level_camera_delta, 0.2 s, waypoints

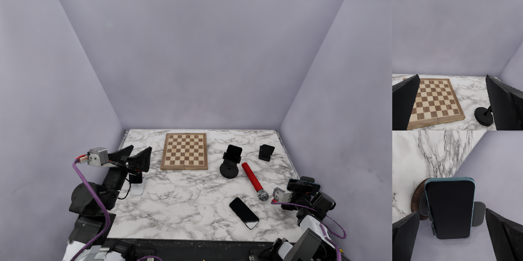R 492 785 354, 4 50 86, 13 -86 49, 87. L -205 451 354, 24 -31 92, 88 -33 -34, 87. Camera 884, 0 71 70, 100 1 0

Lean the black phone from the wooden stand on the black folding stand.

R470497479490501517501 L500500500500500500500
